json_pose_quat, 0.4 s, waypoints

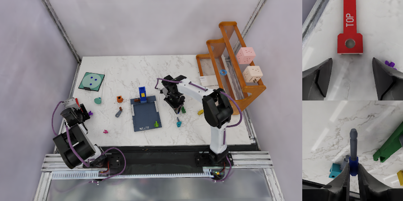R 280 -122 45, -2 0 -100, 62 -79 -1, 11. L 272 472 33, 77 36 -52, 42 -91 0, 63. Camera -167 28 953, 50 0 -87, -1 -100 -1
{"right": {"position": [0.280, -0.122, 0.045], "rotation": [0.004, -0.945, -0.327, 0.009], "gripper": 0.011}, "left": {"position": [0.272, 0.472, 0.033], "rotation": [0.104, -0.852, -0.189, -0.478], "gripper": 0.063}}

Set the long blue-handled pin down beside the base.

{"right": {"position": [0.302, -0.095, 0.039], "rotation": [0.009, -0.963, -0.271, -0.011], "gripper": 0.000}}
